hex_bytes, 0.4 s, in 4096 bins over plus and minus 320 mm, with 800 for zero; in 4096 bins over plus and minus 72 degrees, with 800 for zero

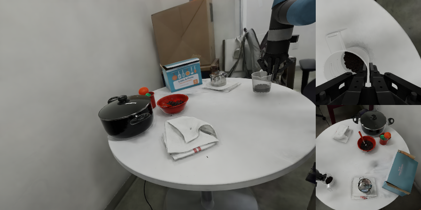R 453 265 669, -5 100 7, 63 9 -77, 4. Camera 361, -9 40 91, 98 22 0

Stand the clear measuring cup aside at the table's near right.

80080786B800800800FFF
